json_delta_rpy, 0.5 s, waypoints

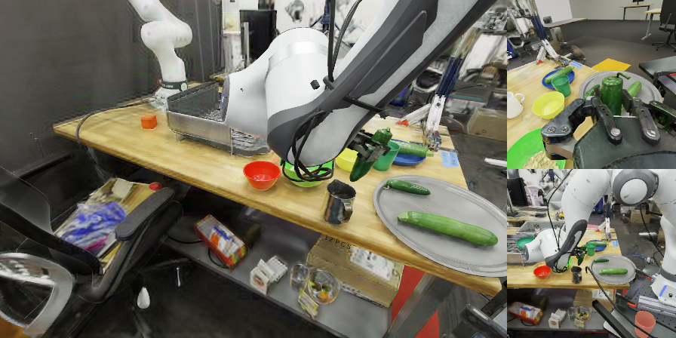R 479 72 210, -16 -93 -34, -97 21 -12, 36. Camera 186 519 444, 74 -39 -55, -45 -89 2

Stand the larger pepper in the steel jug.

{"arm": {"position": {"x": 14.5, "y": 12.3, "z": -3.2}, "rotation": {"roll": -5.9, "pitch": 1.5, "yaw": 3.1}, "grip": 0.00}}
